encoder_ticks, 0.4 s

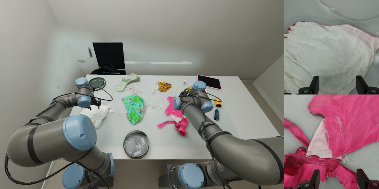R joints -85 -90 -120 -61 89 -48, 446 -408 120, 0 0 -100, 80 -61 0, 60. L joints -70 -95 -118 -59 91 5, 477 344 106, 0 0 -100, 25 -97 0, 60. Camera -55 -34 976, 62 -2 -79, 0 -100 2
1079,1018,682,1355,3066,1502,60,1250,969,705,1381,3084,2108,60

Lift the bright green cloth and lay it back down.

1227,939,753,1362,3070,1653,60,1250,969,706,1381,3084,2108,60
